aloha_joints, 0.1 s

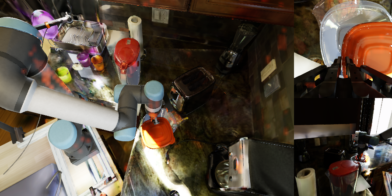R joints -214 -92 131 -129 -90 -20, 400 -108 112, 1 0 -100, -25 -97 -1, 9. Camera 195 -385 962, 25 41 -88, 85 -53 0
[-3.737, -1.606, 2.279, -2.245, -1.568, -0.345, 0.11]

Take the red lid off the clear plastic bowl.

[-3.740, -1.633, 2.260, -2.199, -1.568, -0.349, 0.00]
